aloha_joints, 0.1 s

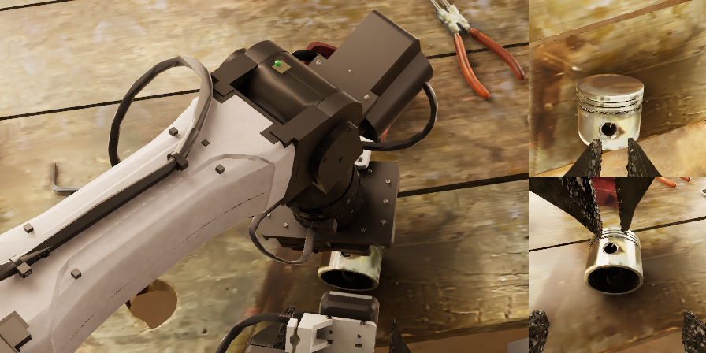R joints 81 119 71 -62 59 112, 189 -35 63, 82 -31 -47, -35 -94 2, 85. L joints -53 122 104 -63 5 -34, 261 -56 87, 2 -17 -98, -34 -93 15, 19. Camera -2 6 761, 44 0 -90, -17 -98 -8
[-0.923, 2.132, 1.810, -1.092, 0.083, -0.597, 0.20, 1.421, 2.075, 1.244, -1.086, 1.036, 1.953, 0.91]

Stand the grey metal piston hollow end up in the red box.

[-0.906, 2.117, 1.822, -1.122, 0.075, -0.579, 0.20, 1.407, 2.073, 1.230, -1.053, 1.040, 1.927, 0.92]
